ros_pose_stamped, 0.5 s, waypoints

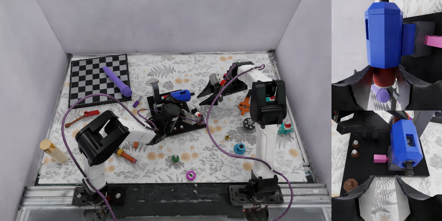R 387 -115 107, -17 96 -23, 97 21 14, 32. L 382 15 104, 87 -34 -35, -41 -11 -91, 39. Camera -181 24 963, 51 2 -86, 0 -100 -2
right_pose: {position: {x: 0.3867, y: -0.1150, z: 0.1073}, orientation: {x: -0.459, y: -0.637, z: -0.431, w: 0.443}}
right_gripper: {position: 0.0318}
left_pose: {position: {x: 0.3821, y: 0.0146, z: 0.1043}, orientation: {x: -0.547, y: 0.615, z: -0.506, w: 0.259}}
left_gripper: {position: 0.0394}

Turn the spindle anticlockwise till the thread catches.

right_pose: {position: {x: 0.3866, y: -0.1151, z: 0.1070}, orientation: {x: -0.458, y: -0.640, z: -0.431, w: 0.441}}
right_gripper: {position: 0.0320}
left_pose: {position: {x: 0.3849, y: 0.0081, z: 0.1083}, orientation: {x: -0.578, y: 0.623, z: -0.487, w: 0.203}}
left_gripper: {position: 0.0246}
